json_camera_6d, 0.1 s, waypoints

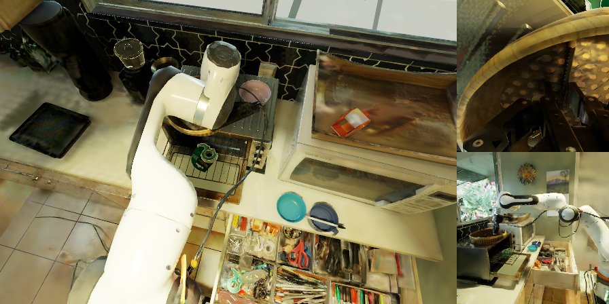R -65 -142 758, -16 17 97, -89 41 -22, 24. Camera 882, 0 -46 -89
{"arm": {"position": [-0.065, -0.142, 0.758], "rotation": [0.436, 0.896, -0.082, -0.885, 0.411, -0.216], "gripper": 0.024}}

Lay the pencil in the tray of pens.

{"arm": {"position": [-0.065, -0.135, 0.760], "rotation": [0.435, 0.896, -0.086, -0.886, 0.409, -0.218], "gripper": 0.023}}
